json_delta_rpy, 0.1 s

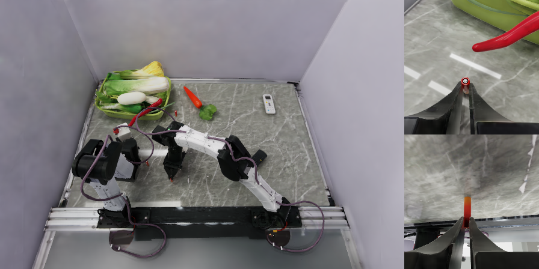R 172 124 41, -24 8 -97, -27 -96 -1, 10. L 347 353 39, 86 46 -24, 47 -88 -1, 10. Camera -181 20 953, 52 -3 -85, -1 -100 2

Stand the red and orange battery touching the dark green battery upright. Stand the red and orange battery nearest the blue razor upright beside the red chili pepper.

{"right": {"position": {"x": 0.1, "y": 0.1, "z": -0.5}, "grip": 0.45}, "left": {"grip": 0.44}}
